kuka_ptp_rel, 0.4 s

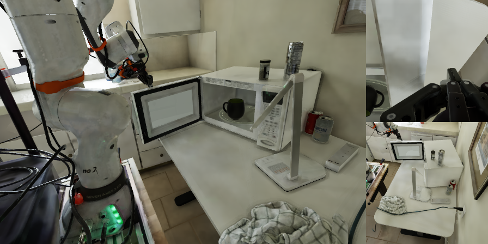R joints 41 -2 22 -132 -32 143 70, 306 490 288, 41 12 -91, -27 96 0, 0. Camera 57 -472 518, 36 83 -42, 90 -43 -9

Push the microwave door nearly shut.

PTP_REL {A1 -0.80, A2 -7.20, A3 -3.12, A4 -8.29, A5 3.38, A6 3.49, A7 -5.68}
GRIP(0.6)
